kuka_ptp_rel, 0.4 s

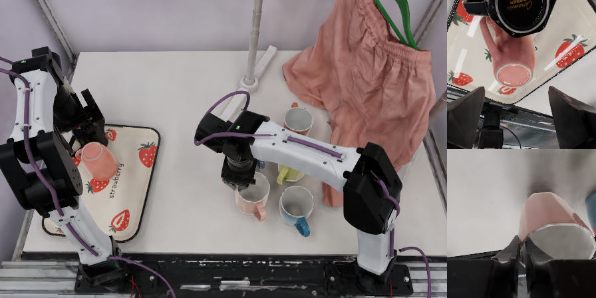R joints 56 110 95 -69 12 70, 204 8 115, 21 -3 -98, -22 -97 -2, 7. L joints 18 106 97 -76 0 -14, 319 399 149, 8 2 -100, 53 -85 3, 83. Camera -170 17 948, 50 3 -87, 1 -100 -3

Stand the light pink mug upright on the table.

R: PTP_REL {A1 0.24, A2 0.29, A3 0.42, A4 -0.47, A5 -0.05, A6 0.17}
R: GRIP(0.0)
L: PTP_REL {A1 0.09, A2 0.28, A3 0.24, A4 0.07, A5 0.10, A6 0.08}
